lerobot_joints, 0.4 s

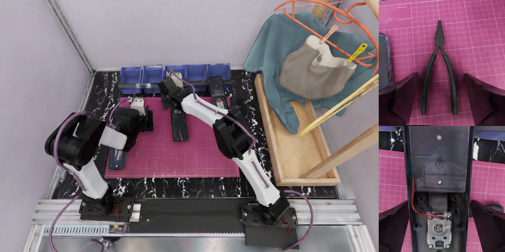R joints 44 145 123 -29 26 24, 479 75 51, 71 9 -69, 17 -98 5, 86. L joints -15 103 30 44 -12 -7, 394 233 22, 88 -3 -48, -3 -100 0, 70. Camera -119 -28 857, 51 4 -86, 6 -100 -1
{"right_j1.pos": 43.8, "right_j2.pos": 144.8, "right_j3.pos": 123.1, "right_j4.pos": -29.1, "right_j5.pos": 25.7, "right_j6.pos": 23.7, "right_grip.pos": 100, "left_j1.pos": -15.0, "left_j2.pos": 103.3, "left_j3.pos": 29.6, "left_j4.pos": 43.8, "left_j5.pos": -11.5, "left_j6.pos": -6.5, "left_grip.pos": 81}

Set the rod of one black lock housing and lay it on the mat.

{"right_j1.pos": 43.2, "right_j2.pos": 146.2, "right_j3.pos": 124.4, "right_j4.pos": -27.1, "right_j5.pos": 25.0, "right_j6.pos": 23.5, "right_grip.pos": 100, "left_j1.pos": -14.7, "left_j2.pos": 104.9, "left_j3.pos": 29.5, "left_j4.pos": 45.9, "left_j5.pos": -11.3, "left_j6.pos": -6.4, "left_grip.pos": 80}
